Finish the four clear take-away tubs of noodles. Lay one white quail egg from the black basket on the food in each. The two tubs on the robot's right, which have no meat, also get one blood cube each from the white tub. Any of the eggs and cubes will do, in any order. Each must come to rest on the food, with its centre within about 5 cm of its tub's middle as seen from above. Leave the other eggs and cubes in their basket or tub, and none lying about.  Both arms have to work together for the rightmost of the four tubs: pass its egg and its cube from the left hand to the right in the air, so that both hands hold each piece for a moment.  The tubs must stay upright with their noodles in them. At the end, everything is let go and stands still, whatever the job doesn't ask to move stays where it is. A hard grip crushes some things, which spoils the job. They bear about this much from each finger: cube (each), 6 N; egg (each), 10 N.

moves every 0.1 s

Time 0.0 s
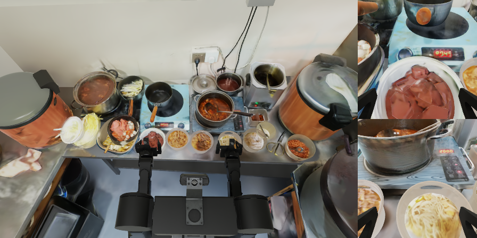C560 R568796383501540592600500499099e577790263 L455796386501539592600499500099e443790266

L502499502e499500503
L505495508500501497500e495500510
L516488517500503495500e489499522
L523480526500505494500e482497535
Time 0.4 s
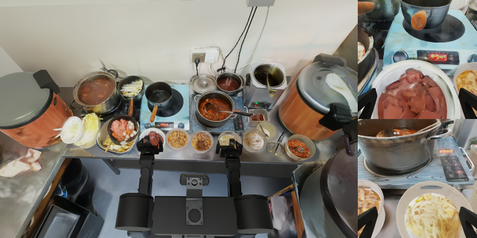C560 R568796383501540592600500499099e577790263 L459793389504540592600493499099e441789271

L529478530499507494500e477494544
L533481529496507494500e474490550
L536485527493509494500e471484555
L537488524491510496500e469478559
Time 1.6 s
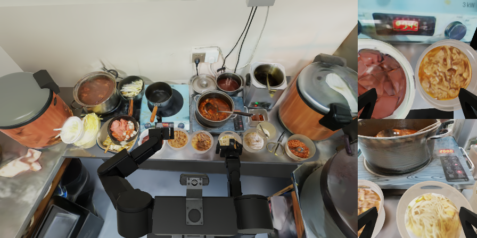C560 R568796383501540592600500499099e577790263 L473796394512591538599487501099e410751329

L446509483479488513500e480452520
L446505482480487512500e482456514
L449501483484487511500e484462509
L457499486488488508500e488469506
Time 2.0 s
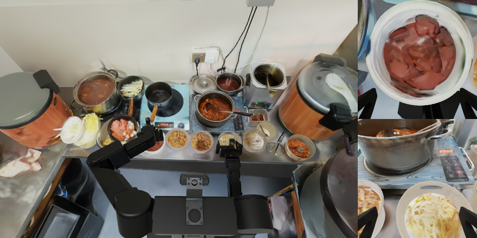C560 R568796383501540592600500499099e577790263 L454798385494599512598504520099e404735335

L467498489491491506500e490477503
L478497495495494504500e494486501
L489498499498497502500e497494500
L494499500
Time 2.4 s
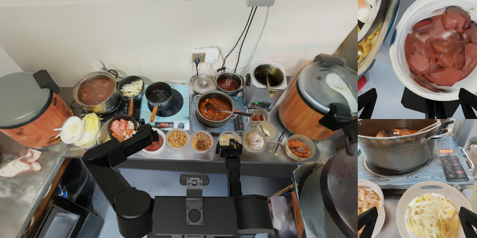C560 R568796383501540592600500499099e577790263 L448798383489599505596510525099e402730336

L495499501
L496499502
L496499502
L496499502
L496499502
L497500501
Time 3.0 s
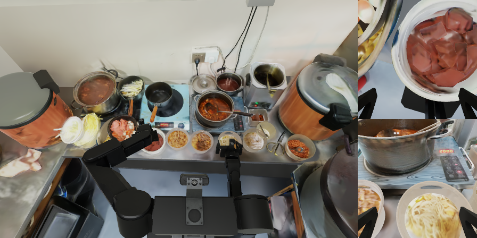C560 R568796383501540592600500499099e577790263 L448798383488599505596510526099e402730336

L498500500
hold
hold
L501504504500500500460
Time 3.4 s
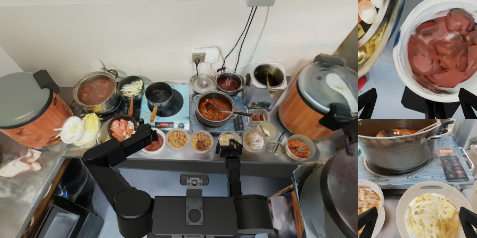C560 R568796383501540592600500499099e577790263 L447798383488599505596510526092e402730336

L502509507500500500460
L504510507499500500460
L508510505499500499480
L511509503
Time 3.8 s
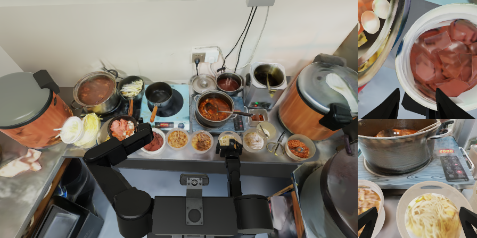C560 R568796383501540592600500499099e577790263 L445800386486599505595512527043e403731337

L510510501e507501506
L509516500e507503505
L506517504
L507518503
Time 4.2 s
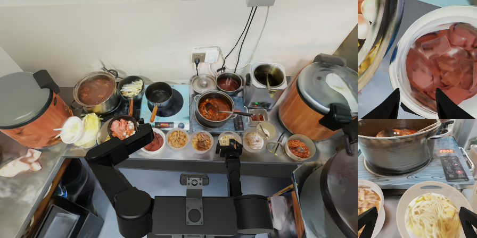C560 R568796383501540592600500499099e577790263 L446804388487599505596512527043e405732338

L506521499
L506523496
L506521498
L508512499
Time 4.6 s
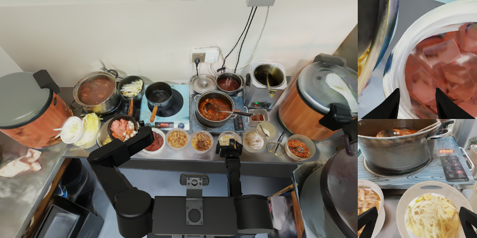C560 R568796383501540592600500499099e577790263 L445811388485599505596513527043e406735337

L509506498
L510505497
L510505498
L510505498
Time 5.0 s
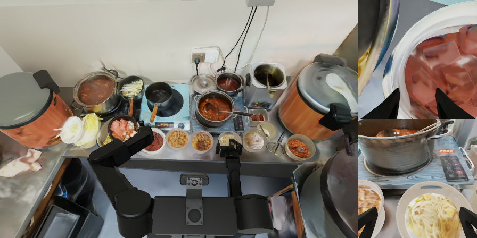C560 R568796383501540592600500499099e577790263 L445811388486599505595512527043e407736337

L509505497
L507504496
hold
L498496503
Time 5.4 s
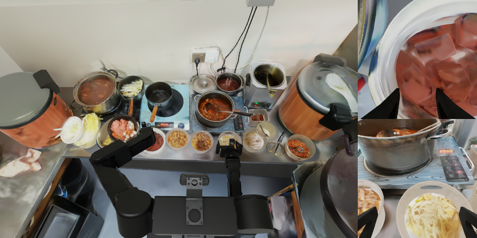C560 R568796383501540592600500499099e577790263 L447813387487599503596511526043e408737337

L498497502
L498497501
L499498501
L499498502
L499498502
L499498501
L499498501
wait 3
L499502501
L500505502500501500500
L499508502
L498511500
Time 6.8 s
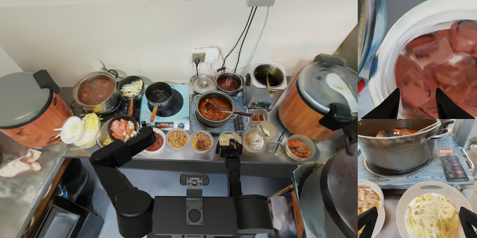C560 R568796383501540592600500499099e577790263 L447813388488599505596511525043e408737337

L498513499
L500515496
L502513495
L505510495
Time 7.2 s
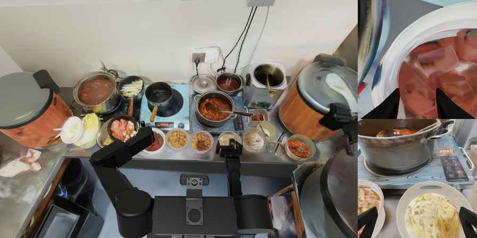C560 R568796383501540592600500499099e577790263 L445815389487599506596511526043e408738337

L505509494
L505508494
L505508494
L505508494
L503507496
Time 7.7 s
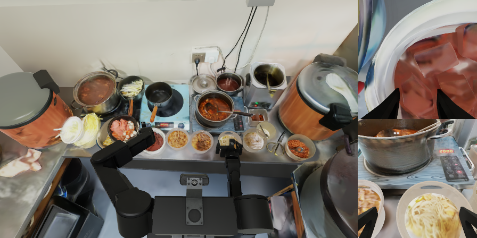C560 R568796383501540592600500499099e577790263 L446816388487599505596511526043e408739337

L501504498
L500502498
L500501499
L500502499
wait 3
L500501499499501500486
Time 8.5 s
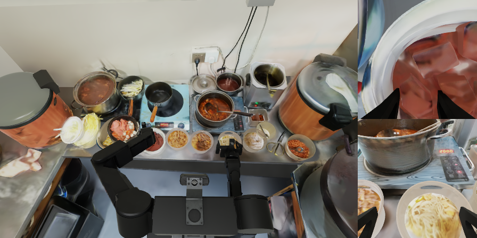C560 R568796383501540592600500499099e577790263 L447817388488599504596511526040e409739337

L500500499499501500486
L500498501501500500493
L500497502
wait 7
L500499501500500500505
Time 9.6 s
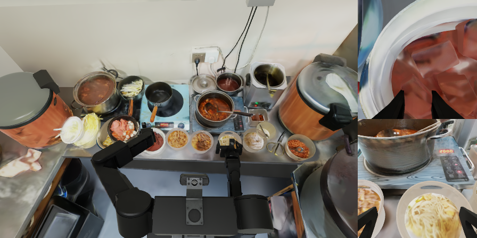C560 R568796383501540592600500499099e577790263 L447817388488599504596511525030e409739337

L500499501500500500505
L500499501500500500496
L500500500500500500495
hold
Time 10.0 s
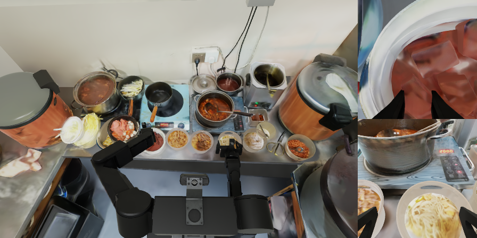C560 R568796383501540592600500499099e577790263 L447817388488599504596511525029e409739337

hold
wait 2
R496496501503497499500 L500491501
R493493501505493498500 L501481502
R488490502508488496469 L502472507502502499500
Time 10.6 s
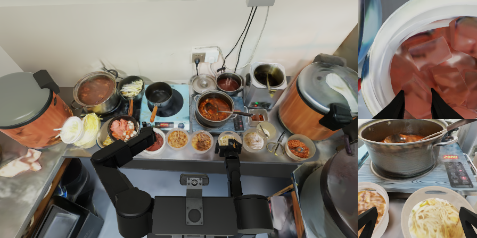C560 R566794384497536593600500503099e578790263 L448815387489599503596510525029e409738338

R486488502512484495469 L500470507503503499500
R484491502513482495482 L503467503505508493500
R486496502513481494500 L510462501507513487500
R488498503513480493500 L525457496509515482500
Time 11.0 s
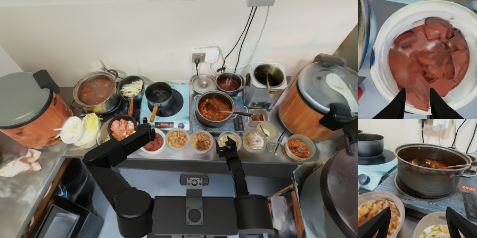C560 R558787385471514595594487531067e591786265 L452800388503600510599496512029e402732335

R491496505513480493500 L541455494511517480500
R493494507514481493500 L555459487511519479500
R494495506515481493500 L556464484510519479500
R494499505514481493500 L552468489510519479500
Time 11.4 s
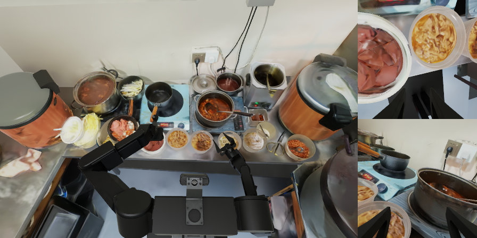C560 R553783385444495583580470552067e603781272 L474784384537591518592466481029e398733330

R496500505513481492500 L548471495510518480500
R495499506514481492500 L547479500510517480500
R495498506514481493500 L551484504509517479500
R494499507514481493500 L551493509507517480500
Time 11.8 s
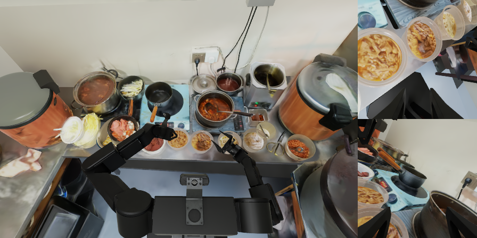C560 R549780385422483560559450563067e612775285 L496775383567572515568447449029e401738330

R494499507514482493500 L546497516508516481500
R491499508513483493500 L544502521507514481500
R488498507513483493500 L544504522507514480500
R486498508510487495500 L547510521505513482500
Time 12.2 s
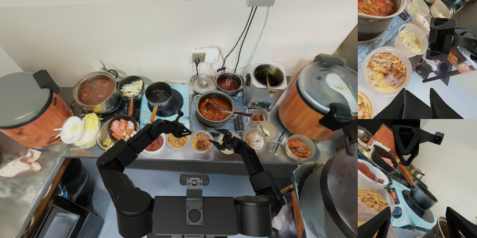C560 R543778387408481534537433564067e614769299 L516772387588548501533441427029e414746337

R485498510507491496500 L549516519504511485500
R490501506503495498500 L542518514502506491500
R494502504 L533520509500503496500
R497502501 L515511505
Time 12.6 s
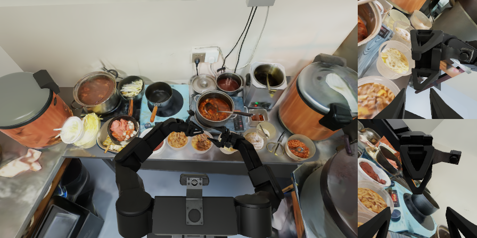C560 R541778388405482527532429563067e613767305 L532775389594533492515439422029e430751342

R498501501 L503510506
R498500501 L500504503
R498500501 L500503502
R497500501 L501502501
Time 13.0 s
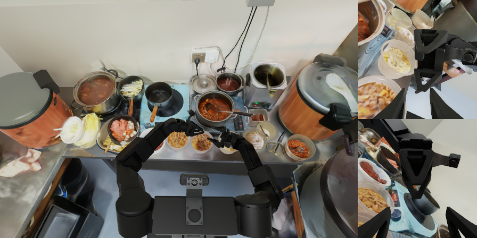C560 R541778388405482527532429563067e613767305 L532777390594534493516439423029e431751343

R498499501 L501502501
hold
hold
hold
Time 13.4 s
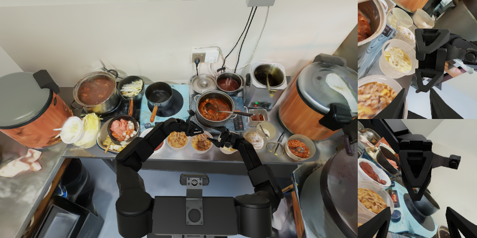C560 R540778389405482527532429563067e613767305 L532777390594534493516439422029e431751343

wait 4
L488496501501499504500
L476492502501499507500
L455485495504499513500
L438485493504496519500
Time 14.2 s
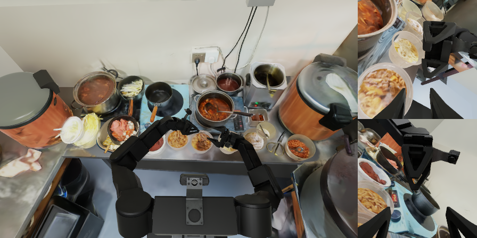C560 R540778389405482527532429563067e613767305 L522776391588548497528443423029e423746341

L436488475506496523500
L443493464507496527500
L450496454505498527500
L450496458506498526500
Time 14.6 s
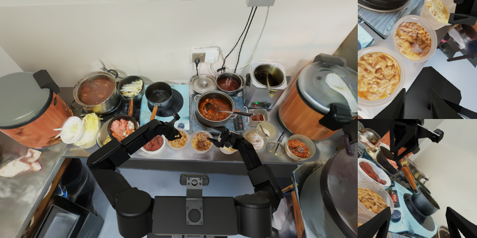C560 R540778389405482527532429563067e613767305 L496776382561579509555466424029e403736334

L445502472505499527500
L441509484504499528500
L440516506503498527500
L439522517501499525500
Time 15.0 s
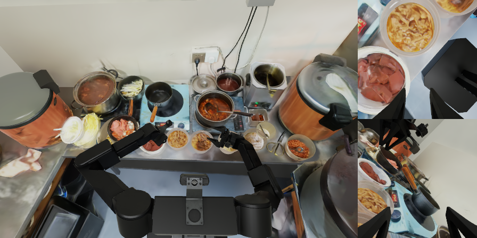C560 R540778389405482527532429563067e613767305 L474781379525595516563496423029e395727331

L438526531501498524500
L435529536500497524500
L448536535500496520500e511489516
L464542532500496516500e520497521
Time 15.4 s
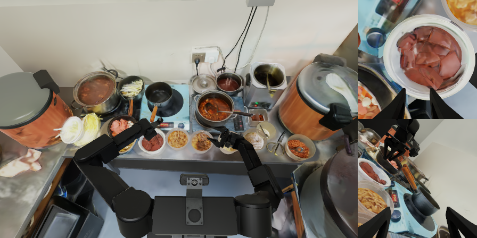C560 R540778389405482527531429563067e613767305 L453793393495598519563518424029e398722335

L486543522499499512500
L497541515499498506500
L497532508499498503500
L493530499497498502500
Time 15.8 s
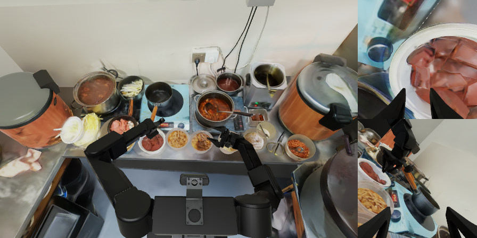C560 R540778389405482527531429563067e613767305 L451806401487597520561524425029e406726342

L492525498
L494522499
L497516497
L499510495
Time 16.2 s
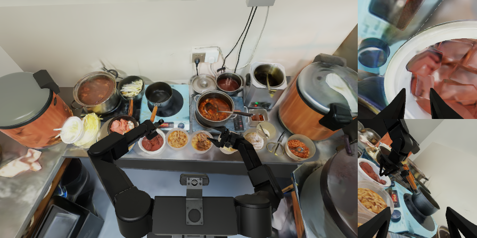C560 R540778389405482527531429563067e613767305 L450811402486597519562524425029e408728342

L499506495
L500505495
L500505495
L500505495
L500504496
L500502498
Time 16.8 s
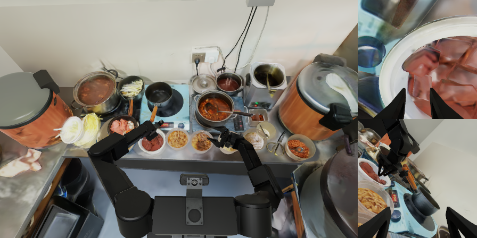C560 R540778389405482527531429563067e613767305 L450812401486597518562523425029e408729342

hold
hold
L500501499500501498500
L500502498499502496500
L498502498498501496500
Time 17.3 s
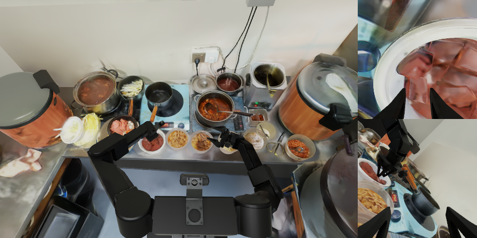C560 R540778389405482527531429563067e613767305 L451813400489598518560521423029e408729342

L497501500498500495500
L495500501499499497500
L493499501
L494498501
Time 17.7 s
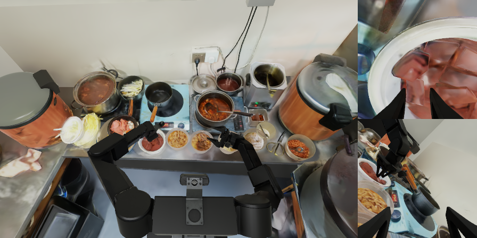C560 R540778389405482527531429563067e613767305 L452814400491598516559518422029e408729342

L494498501
L495498501
L495498501
L498499501
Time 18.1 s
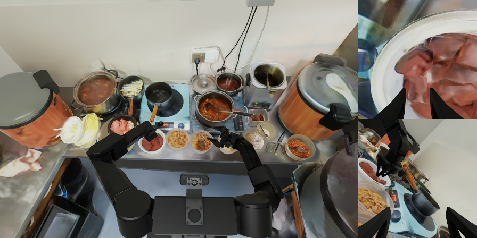C560 R540778389405482527531429563067e613767305 L450814400491598516560518422029e408729341

hold
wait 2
L500502500
L500505500
L500508500
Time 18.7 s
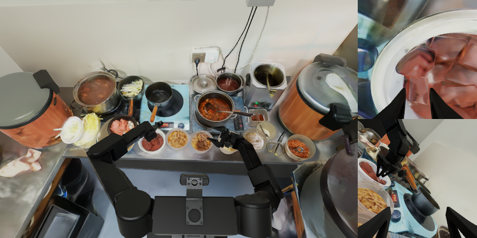C560 R540778389405482527531429563067e613767305 L450815400492598516561518423029e408729341

L501509501
L502509502
L504509501
L507510501
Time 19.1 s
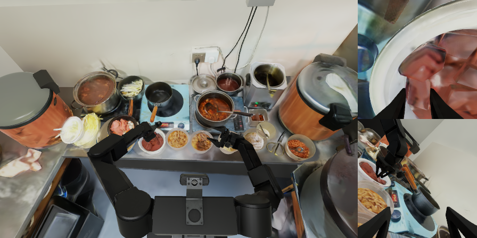C560 R540778389405482527531429563067e613767305 L448817401492598516562518424029e408730341

L508510500
L507507500
L506504500
L506502500500502500491
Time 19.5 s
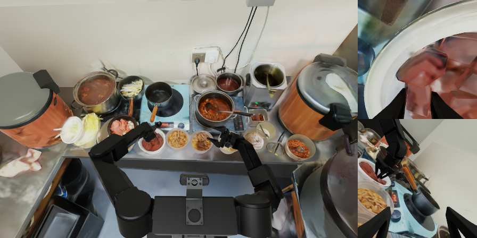C560 R540778389405482527531429563067e613767305 L448819401492598516563517424026e409731341

L507502500500502500491
L507502500500502501495
L507502500
L507501500
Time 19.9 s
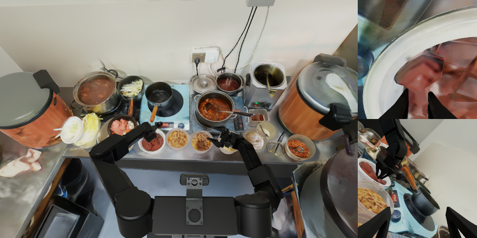C560 R540778389405482527531429563067e613767305 L449819401493598516562517423021e409731342

L504501499
L502501499
hold
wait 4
R502500499 L501491499
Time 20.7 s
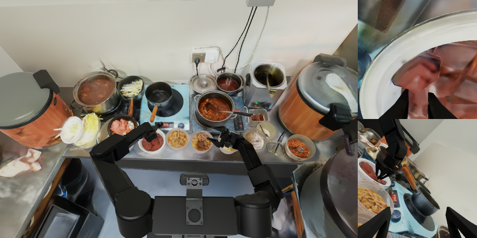C560 R540778389405482527531429563067e613767305 L450819401492598516561518423021e410731342

R503500499 L501481497
R505501498500500500484 L503473496500501497500
R507502498500500500484 L499467500501500495500
R510504497500500500492 L499461500501499487500
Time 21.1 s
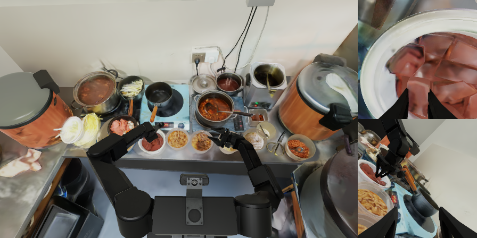C560 R541777388405481526532429562050e613767305 L452813397497599513560513421021e406728340

R513507497 L506456498500500479500
R512508497 L523454491501498476500
R510507497 L540456485501497475500
R508507496 L557460477501500473500
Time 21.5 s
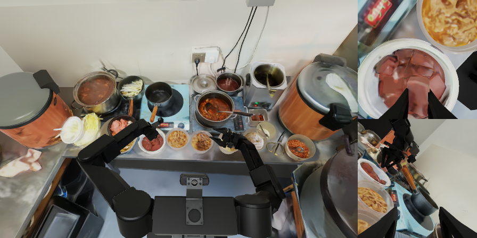C560 R544778388405481526532428562050e614766305 L465798392529595511562490422021e399726335

R508507496 L559467473500500474500
R506508497 L557468479499501474500
R503508497 L558466488499502473500
R497506498 L560467502498503472500
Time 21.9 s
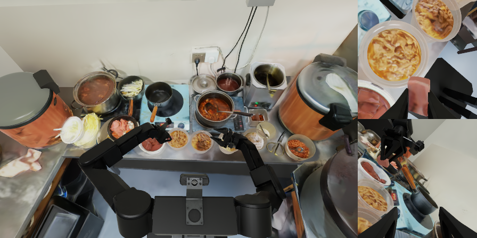C560 R545778388405481526532428562050e615766305 L489787383563578507552465422021e400731334

R492505499 L567469508497505470500
R490503499 L563474522496504471500
R488501499 L555478530495504472500
R487500498 L552488531496501478500
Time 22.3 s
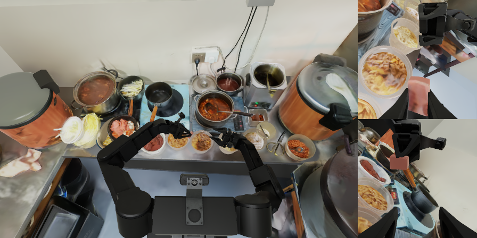C560 R543779389406482528532428562050e614767305 L518776386589546493523444420021e416740342

R488500499 L551497527497499484500
R491499498 L540506515497499491500
R493499498 L531510510498497497500
R495498498 L512506507499497500500
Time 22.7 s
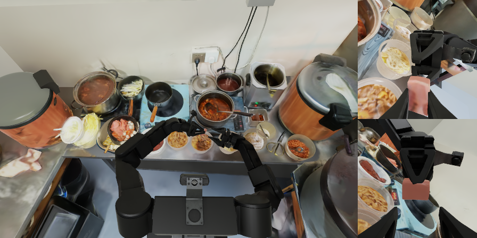C560 R542779389406482528532429562050e613767305 L535777390593535491515440421021e432745347

R495498498 L500502506
R495498498 L496499506
R495498498 L496498505
R495499498 L497498505
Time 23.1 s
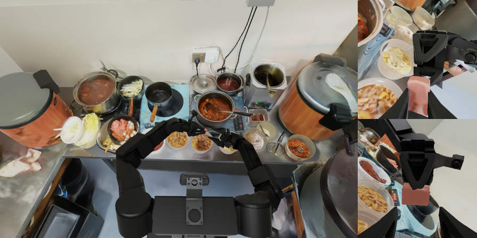C560 R541779389406482527532429562050e613767305 L535778390593536492516440422021e433745347

R497499499 L497498504
L497498504
L497498503
L497498503
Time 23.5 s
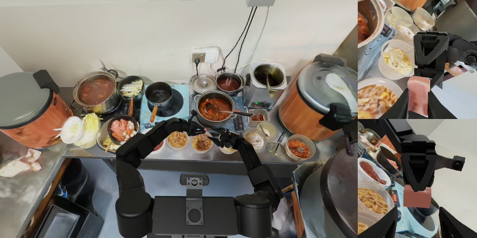C560 R541779389405481527532429562050e613767305 L535778391593535492516440422021e432745347

L498499502
hold
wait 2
R496499500500502502500
R492499501501504504500
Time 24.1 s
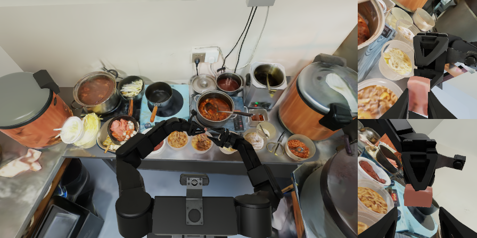C560 R540778389406481528533428561050e612768305 L535777391593535492516440422021e432745347

R486498500500504506500
R485501499498503505500
R486501500499502503500
R487499502
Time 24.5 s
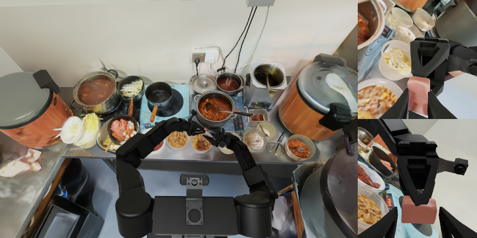C560 R533777391408477531537429560050e608771306 L535777391593535492516440422021e432745347

R493499501
R498500499
hold
hold
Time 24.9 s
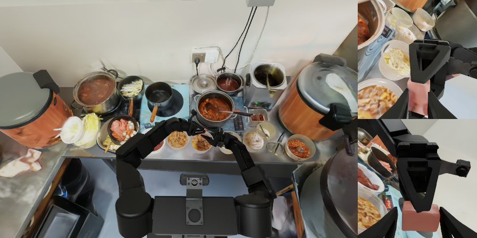C560 R532777391408477531538429560050e606771306 L535777391593535492516440422021e432745347

R502501500499501501483
R501502500499500501483
R501501500499500501492
hold
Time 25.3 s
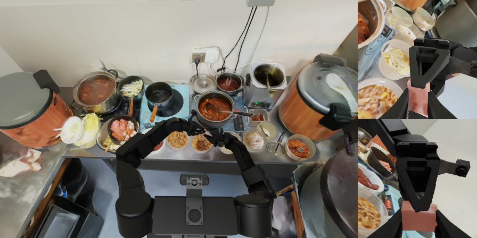C560 R532777391408477531538429560034e606771306 L535777391593536492516440422021e432745347

hold
hold
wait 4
L499500500500500500511
L499500500500500500511
